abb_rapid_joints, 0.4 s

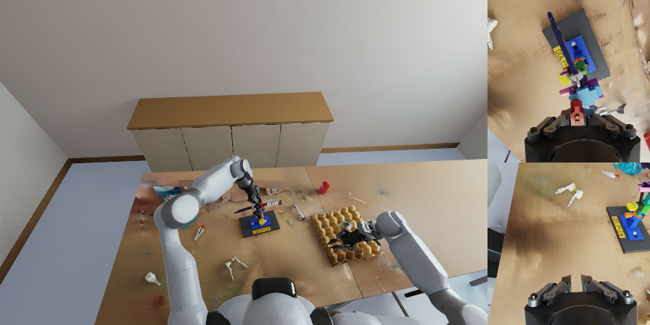R joints 45 -3 -81 101 34 5 -81, 347 -336 215, 5 61 -79, 99 8 13, 16. L joints -56 -78 106 -64 106 -10 -65, 558 -33 257, -9 -40 -91, 98 -22 0, 19. Camera -54 53 1290, 66 -1 -75, -4 -100 -2
T_ROB_R: MoveAbsJ [45.0,-2.6,-81.0,100.6,34.3,4.8,-81.3], vmax, fine, tool0;
T_ROB_R: g_MoveTo 16.1;
T_ROB_L: MoveAbsJ [-56.0,-77.9,105.7,-63.9,106.2,-10.3,-64.9], vmax, fine, tool0;
T_ROB_L: g_MoveTo 18.7;

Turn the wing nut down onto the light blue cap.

T_ROB_R: g_MoveTo 16.8;
T_ROB_L: MoveAbsJ [-52.6,-79.7,103.5,-57.0,111.1,-2.3,-72.2], vmax, fine, tool0;
T_ROB_L: g_MoveTo 0.0;
